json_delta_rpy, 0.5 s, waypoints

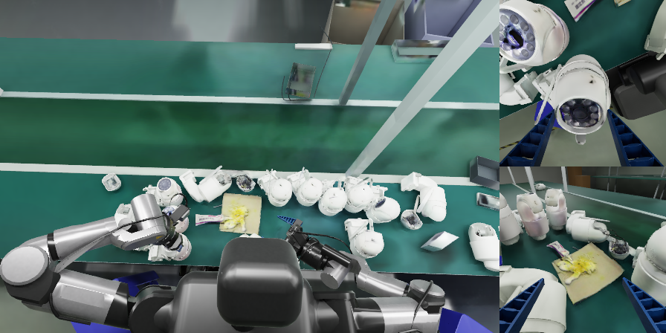R 287 -91 149, 53 78 -34, 82 -57 -2, 100. L 201 274 237, -2 4 -100, -45 -89 -3, 64. Camera 40 -16 1243, 42 2 -91, 4 -100 0

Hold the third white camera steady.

{"right": {"position": {"x": -0.1, "y": 0.0, "z": -0.1}, "rotation": {"roll": -0.1, "pitch": 0.1, "yaw": 0.0}, "grip": 1.00}, "left": {"position": {"x": -4.2, "y": -1.8, "z": -2.0}, "rotation": {"roll": -0.3, "pitch": 0.7, "yaw": -0.1}, "grip": 0.23}}
